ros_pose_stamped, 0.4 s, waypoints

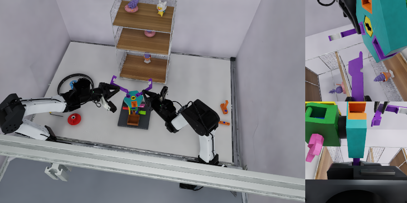R 312 -38 167, 66 75 1, -1 0 100, 12. L 276 91 220, 56 -79 -25, 6 34 -94, 12. Camera -390 -180 1202, 53 7 -84, 15 -99 1
right_pose: {position: {x: 0.3123, y: -0.0382, z: 0.1668}, orientation: {x: 0.245, y: 0.660, z: 0.663, w: 0.255}}
right_gripper: {position: 0.0120}
left_pose: {position: {x: 0.2759, y: 0.0908, z: 0.2199}, orientation: {x: -0.144, y: 0.776, z: -0.558, w: 0.256}}
left_gripper: {position: 0.0123}

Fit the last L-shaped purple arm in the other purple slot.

right_pose: {position: {x: 0.3123, y: -0.0383, z: 0.1667}, orientation: {x: 0.246, y: 0.660, z: 0.663, w: 0.254}}
right_gripper: {position: 0.0000}
left_pose: {position: {x: 0.2723, y: 0.0927, z: 0.2173}, orientation: {x: -0.134, y: 0.776, z: -0.558, w: 0.262}}
left_gripper: {position: 0.0000}
